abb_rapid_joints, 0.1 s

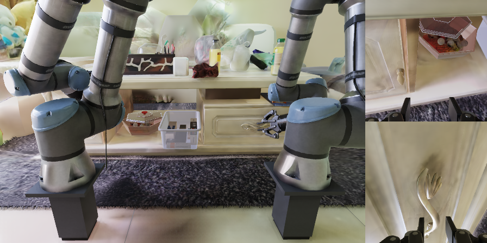R joints -100 -116 -132 -147 227 -97, 440 -376 111, 71 57 -41, -50 0 -86, 30. L joints -30 -64 -158 -36 49 65, 389 407 223, 64 -19 -74, -19 -98 9, 51. Camera -570 -3 493, 94 1 -33, 0 -100 -1
T_ROB_R: MoveAbsJ [-99.7,-115.5,-132.0,-146.8,226.9,-97.0], vmax, fine, tool0;
T_ROB_R: g_MoveTo 29.7;
T_ROB_L: MoveAbsJ [-29.9,-64.0,-158.1,-36.2,49.5,64.6], vmax, fine, tool0;
T_ROB_L: g_MoveTo 50.7;

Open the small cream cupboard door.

T_ROB_R: g_MoveTo 29.4;
T_ROB_L: MoveAbsJ [-29.5,-64.4,-159.1,-35.3,49.0,65.0], vmax, fine, tool0;
T_ROB_L: g_MoveTo 50.2;
